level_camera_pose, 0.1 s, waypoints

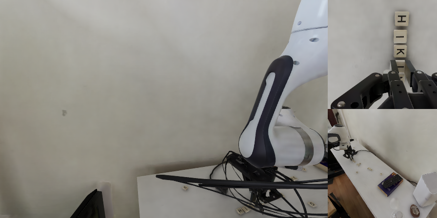R 321 473 439, 0 100 0, -36 0 93, 17. Camera 494, 0 29 96, 100 0 0
R580618360500600500464500593017

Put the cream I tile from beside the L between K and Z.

R581620360500600499464501593000
